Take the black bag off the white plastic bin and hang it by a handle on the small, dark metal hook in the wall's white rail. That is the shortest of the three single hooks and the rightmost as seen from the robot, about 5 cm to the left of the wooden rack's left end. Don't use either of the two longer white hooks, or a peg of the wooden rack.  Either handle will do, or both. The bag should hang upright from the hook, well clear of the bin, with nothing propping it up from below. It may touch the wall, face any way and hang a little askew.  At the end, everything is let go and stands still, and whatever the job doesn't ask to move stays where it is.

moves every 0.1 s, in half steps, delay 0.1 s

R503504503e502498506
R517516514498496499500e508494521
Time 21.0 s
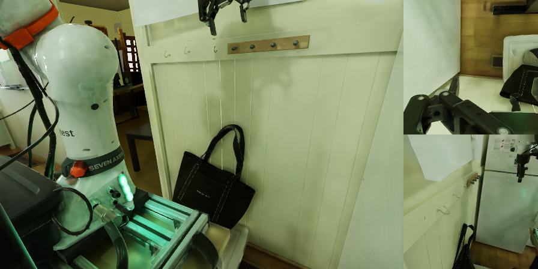C521 R521487403513596477417523551088e422419342

R533536528495492497500e517488543
R555562547493486496500e531480572
R575594559489480497500e548476601
R590630568487474499500e570478621
R598664574489468505500e595484633
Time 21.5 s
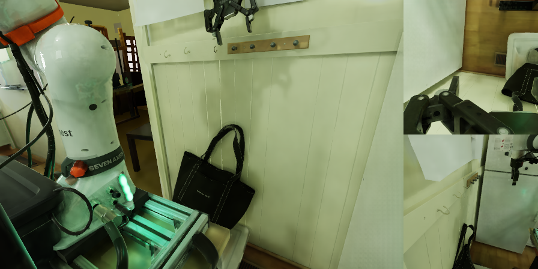C521 R528495411517596476414527544088e426418349

R597698578495464510500e620494634
R588726581500460515500e645508627
R568748584510458520500e665524611
R544758589520458526500e681542587
R521754594531460527500e689560562
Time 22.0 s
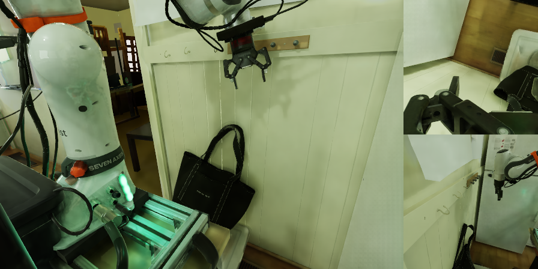C521 R543538427516597480404520520088e451419371

R498740602541464528500e693574534
R481714614554470528500e692588501
R471678623564478525500e682598475
R468632628568486520500e665604452
R475588630571494515500e644606438
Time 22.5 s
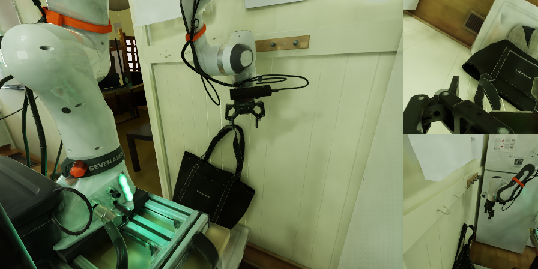C521 R539578446502599512400501504088e482432375

R485546623570500511500e623602427
R499514611564504506500e599596426
R510492593557508502500e580584429
R517480572546508501500e559570439
R517480551534506501500e539550453
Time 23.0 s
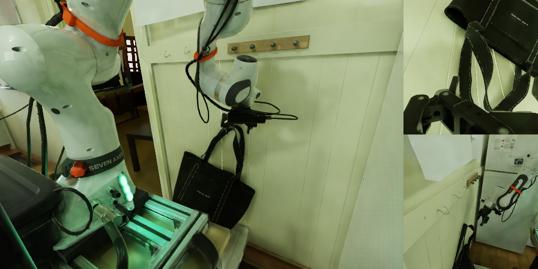C521 R536583464498588547400495506088e500447366

R513484532521504500500e523530471
R511488518512502499500
R507488510506500498500
R506488505
R505490503
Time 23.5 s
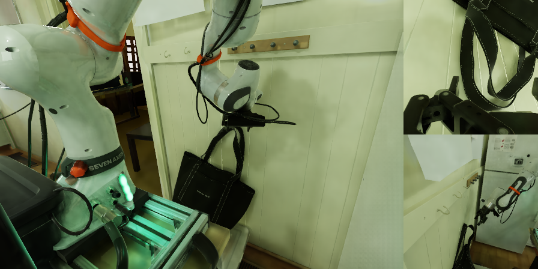C521 R537582468499584554400494507088e504452362

R506490500
R506492498
R503494497
hold
hold
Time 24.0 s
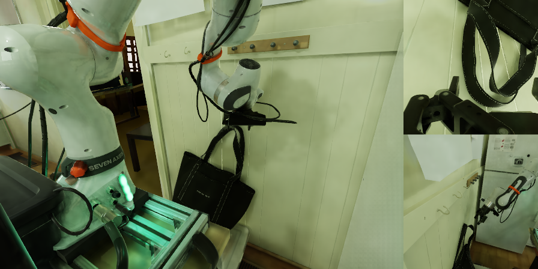C521 R539581468499584555400495507088e504452361

hold
R496502499
R496502499
R496502499
hold
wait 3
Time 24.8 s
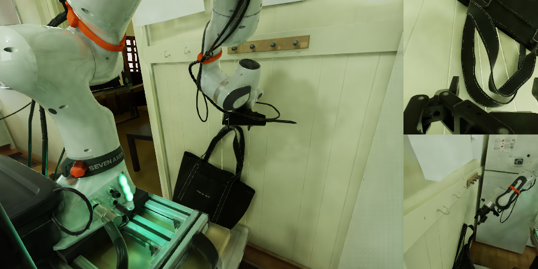C521 R538581468499584555400495506088e504452362

hold
R497518518500500500460
R494534531500500500460
R495536533500500500464
R498544538499500498469
R504544536499500498478
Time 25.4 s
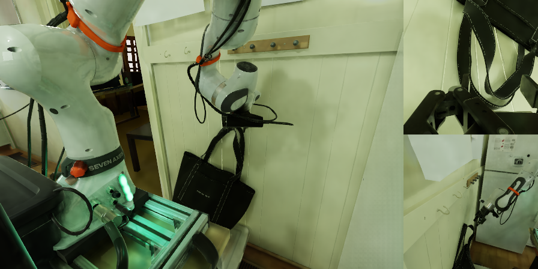C521 R536584471499584555400495506056e505454365

R510542535499502498488
R512536528
R513532523
R514530519
R513528517
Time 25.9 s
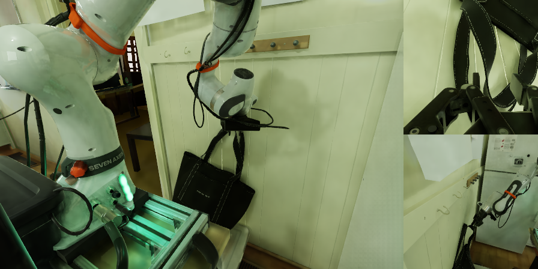C521 R535589476499583555400495505043e507458370

R511528518
R511528518
R509530518
R511526516
R510520512
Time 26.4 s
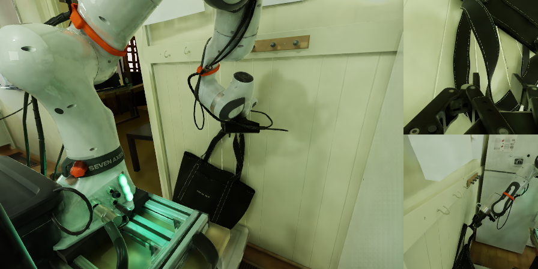C521 R535592477499583555400495506043e508460372

R511516509
R510512505
R510512505
R507512504498502501460
R507512504498502501460
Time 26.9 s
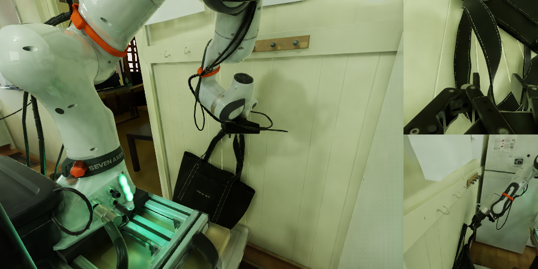C521 R536593478500583555400496506040e508461373

R504508505498502501460
R501504504501500502469
R501500502501500502479
R499500498500500500488
R499498498500500500494
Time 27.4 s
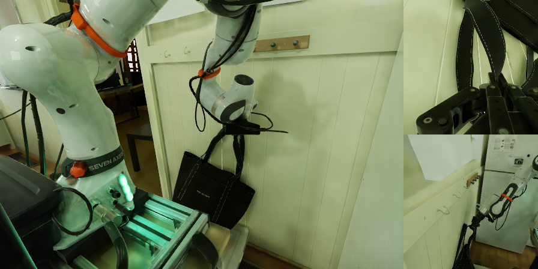C521 R537594479500584555400496506006e508462374

R499498498500500500494
R499498498500500500494
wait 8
R498468499493500490494
R496438499485500477494
R494402502477500465494
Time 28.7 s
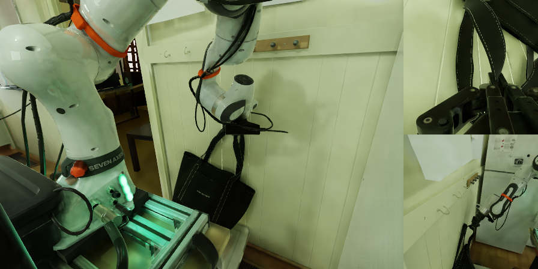C521 R536594479501584554400497506006e504458378

R494370502472500454494
R491334498471502450494
R500348494480504460494
R491346490484504465494
R491382484491504476494
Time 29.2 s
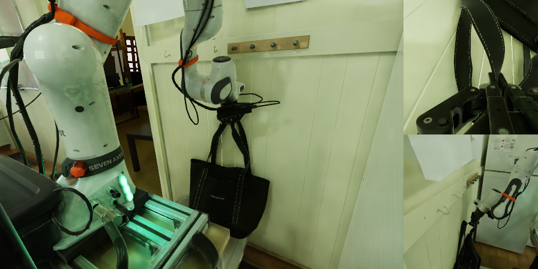C521 R534579481518589541402518503006e485442394

R476378482493502483494
R451366487498500492494
R432346488499498498494
R421332485499496498494
R437366483
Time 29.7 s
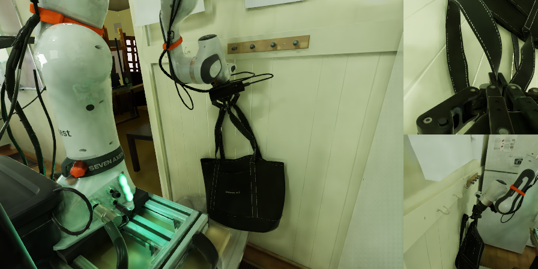C521 R528557481525588539404526503006e465427391

R435368475497494497494
R432368474497494497494
R429356477497490497494
R425340478497488497494
R442374479499490496494
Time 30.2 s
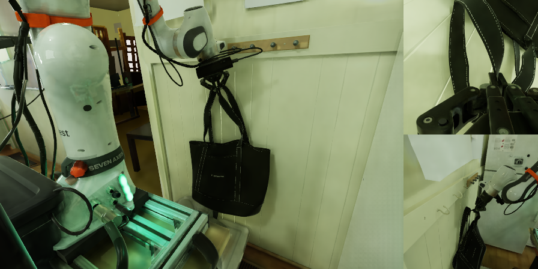C521 R517536480524589539403525502006e447419378

R449380481499490496494
R452388485499490496494
R458384491499492496494
R460374497501492498494
R466364504501492498494
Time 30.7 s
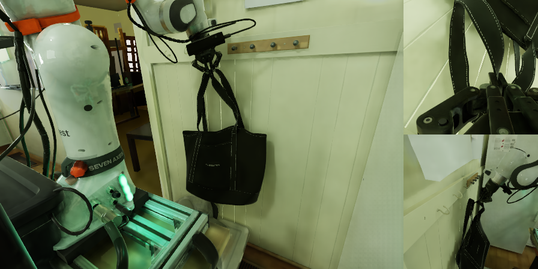C521 R511518477525589538404527500006e432416367

R471358508504494499494
R476356511504494499494
R481358512504494501494
R486392510504494501494
R490428509504496501494
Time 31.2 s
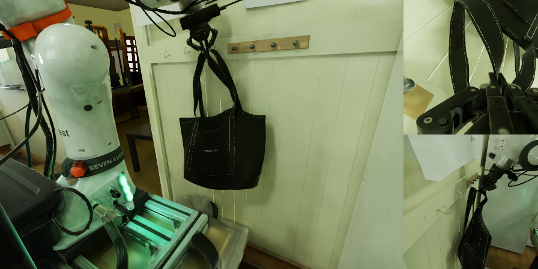C521 R508497477526589538404528499006e423417360

R492458509502496501494
R493474510503496503494
R493478510503494503494
R493476512502494501494
R495476512502494501494
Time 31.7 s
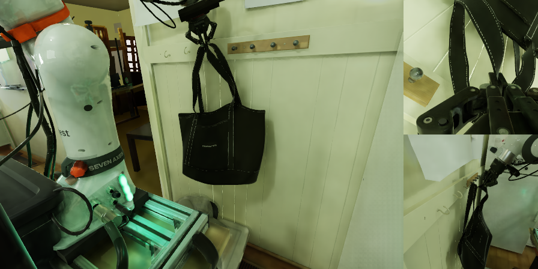C521 R508494477525589538404527500006e421417359

R496480509
R497488505
hold
hold
R501504496
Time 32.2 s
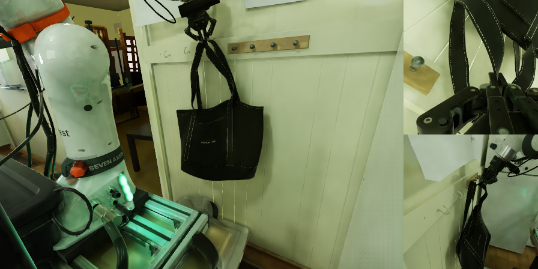C521 R507491479524589540404527497006e421417359

R499504498
hold
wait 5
R512502513500498500494
R525502528500494500494
R534502544500492500494
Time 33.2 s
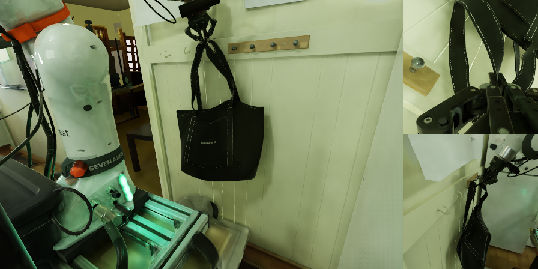C521 R508492478524589539404527497006e422417360

R540500559502494499494
R541500563
R541500563
R536508552
R535516542
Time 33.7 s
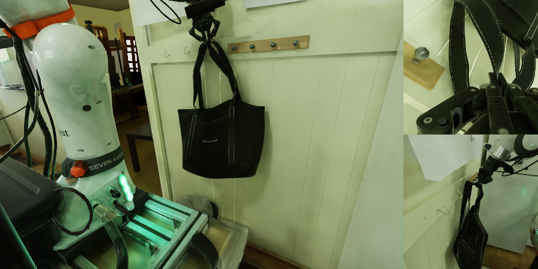C521 R512492485521589540403525495006e427416364

R529528529
R527536521
R520538513
R518538503
R513534494500498494494
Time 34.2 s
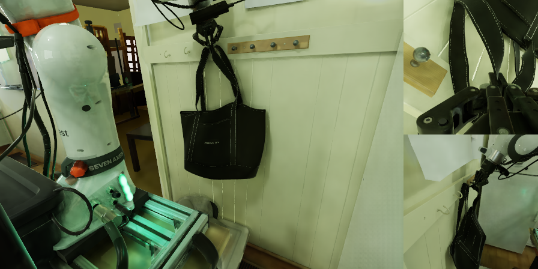C521 R514498487521589540403525495006e431416368

R511528487500498494494
R507518490500498494494
R510514491
R512512492
R514510492
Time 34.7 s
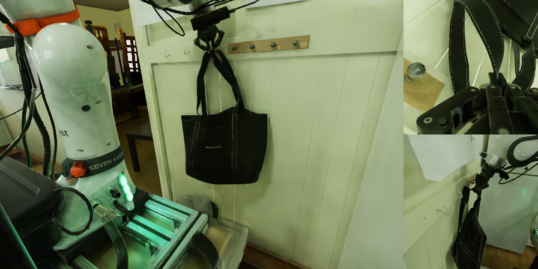C521 R515501485521589540403525495006e432416368

R516512491
R516516489
R516518489
R512516490
R509516493
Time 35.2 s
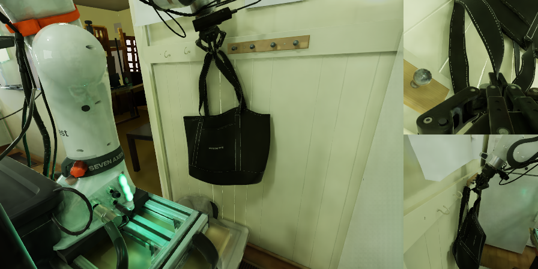C521 R517502484522589540404527495006e432416368

R505514496
R503514497
R503512497
R503512497
R501512498
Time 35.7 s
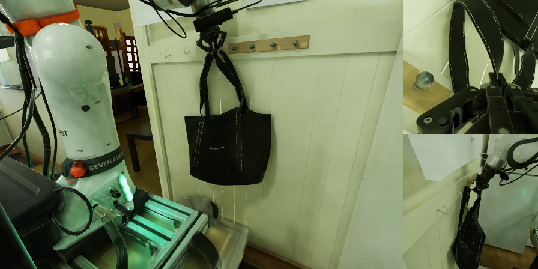C521 R518502484523589540404527495006e432416368

R498512501
R496510501
R496510499
R496510499
R496510499
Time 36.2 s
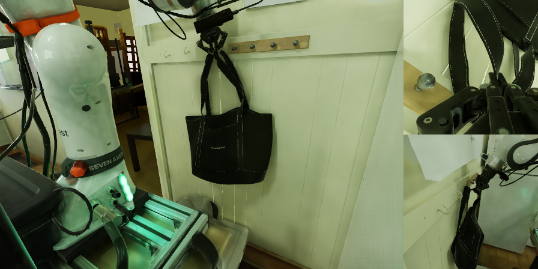C521 R518503484524588541404528495006e432416368

R496510499
R496508499
R496508499
R496508499
R496508499
R496508499499500502534
R496508499499500502534
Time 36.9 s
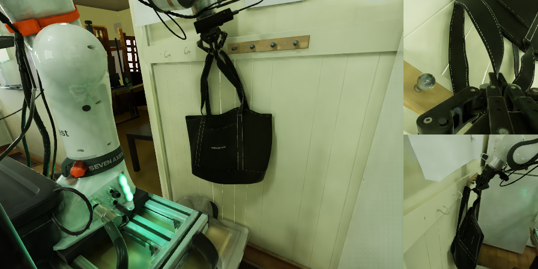C521 R518503484523588541404528495007e433416368

R498506499499500502532
R503490503500500500523
R501460496502500499522
R496440487502502499514
R488422472502502499540
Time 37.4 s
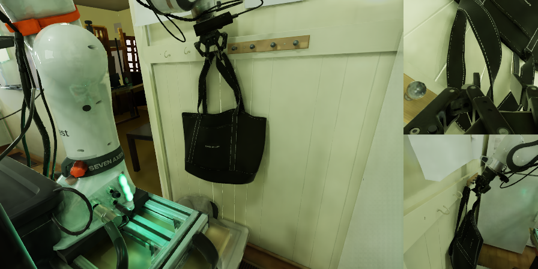C521 R517504483522589540404527494048e431416367

R480412458502502499540
R472404437502500499537
R465400421502500499528
R458400406502500499519
R454402397501502498510
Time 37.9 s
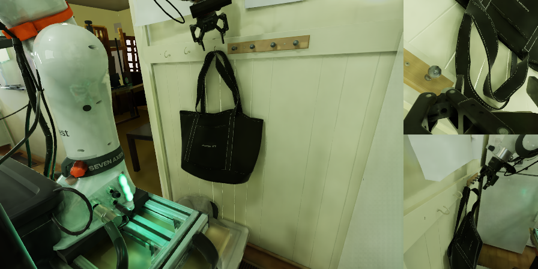C521 R514489474522589540404526493087e423417359

R463430421
R470458448
R482484472
R490500486
R496504493
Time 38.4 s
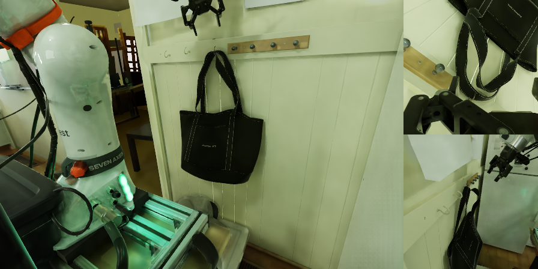C521 R509481465523589540404528494088e413420351

R498500494
R501496496
R501494496
R501494498
R499496498
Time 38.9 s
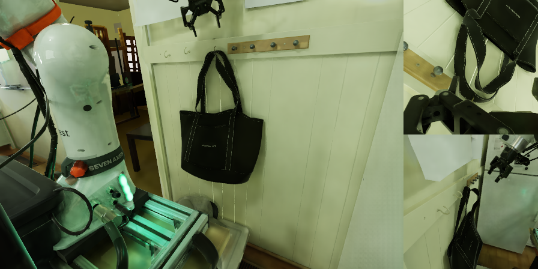C521 R509481464523589541404527494088e413420351

hold
hold
hold
hold
hold
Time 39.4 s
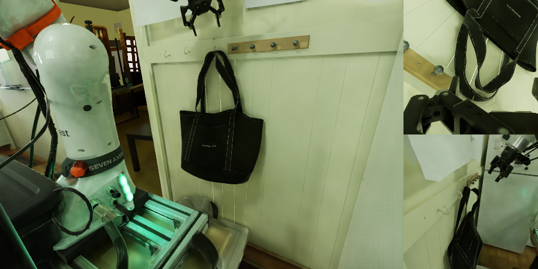C521 R509481464523588541404528494088e412420350

hold
hold
hold
hold
hold
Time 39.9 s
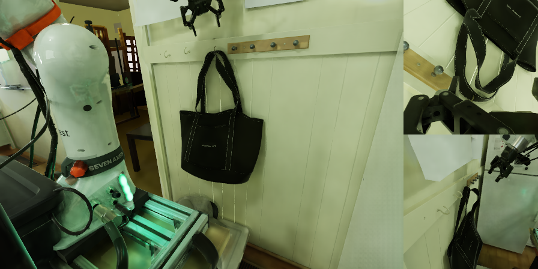C521 R509481464523588541404528494088e412420350

hold
hold
hold
hold
hold
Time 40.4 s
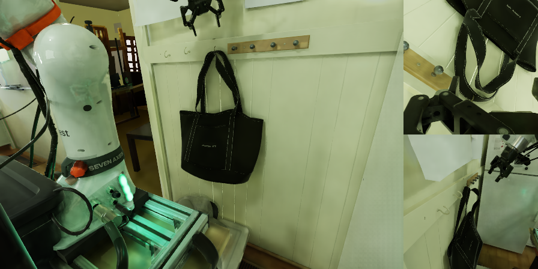C521 R509481464523588541404528494088e412420350

done
